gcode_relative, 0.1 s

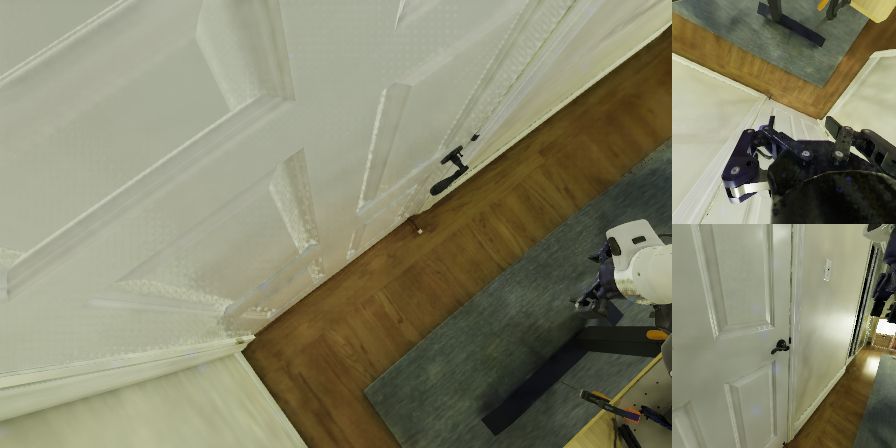R 466 115 275, 8 2 -100, -38 93 -1, 87. Camera 715 532 1284, 14 -12 -98, -65 -76 0

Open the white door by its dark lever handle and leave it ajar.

G91 G1 X32.1 Y0.6 Z-8.0 A-3.0 B-2.2 C6.4 S87.2
